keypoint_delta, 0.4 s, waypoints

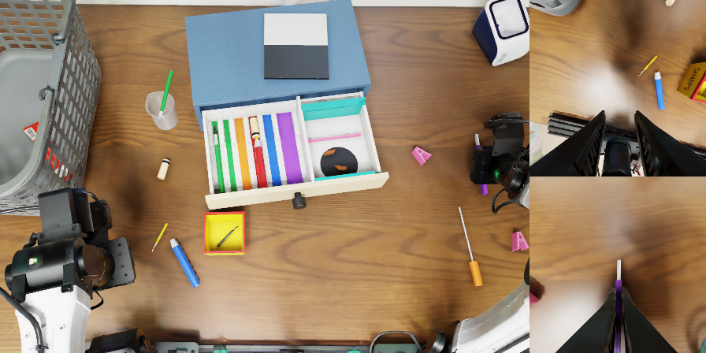R 439 883 361, -1 78 62, 100 -1 4, 7. L -246 776 118, -4 99 16, 96 0 26, 38. Camera 898, 0 94 33, 100 0 0

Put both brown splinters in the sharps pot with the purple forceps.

R464425525494520469484517478 L500500500505500501496500499
